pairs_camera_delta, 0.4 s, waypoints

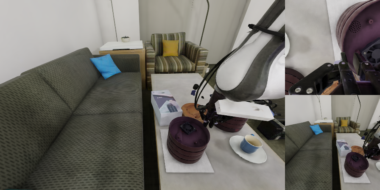R 278 124 481, -5 81 59, -98 -14 12, 18. Camera 547, -3 -83 -55

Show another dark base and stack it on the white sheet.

position x=+145 y=-54 z=+45 rotation rx=-2.1 ry=-4.3 rz=-3.6
